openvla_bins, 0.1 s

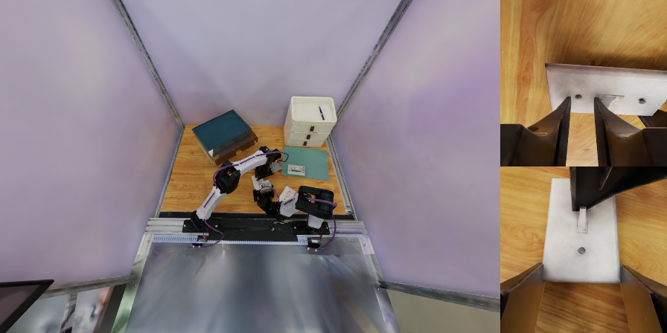R 66 145 990, -25 -62 74, 96 -24 12, 70. L 51 73 1018, -1 51 86, 33 81 -48, 19. Camera 954, 0 -50 -86

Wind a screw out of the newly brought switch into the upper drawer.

128 128 128 128 128 128 167 128 128 128 127 128 128 47
